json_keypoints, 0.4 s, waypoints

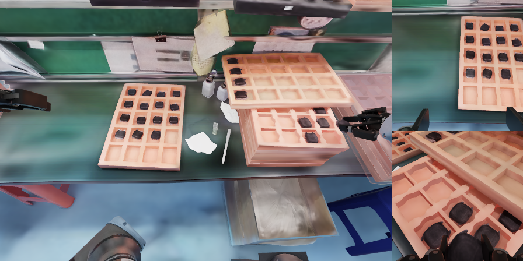R 442 -524 256, 49 52 -69, 73 -69 0, 43. L 378 371 428, 49 0 -87, 1 -100 0, 88. Camera 83 1 774, 54 -3 -84, -3 -100 2
{"right": {"points": [382.5, -586.2, 339.1, 419.1, -502.0, 255.7, 464.6, -545.0, 255.7]}, "left": {"points": [319.2, 371.3, 532.6, 377.9, 317.7, 427.7, 377.2, 425.3, 427.6]}}

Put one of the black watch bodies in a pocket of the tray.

{"right": {"points": [547.0, -548.9, 339.9, 605.3, -487.5, 254.2, 620.1, -504.3, 255.1]}}
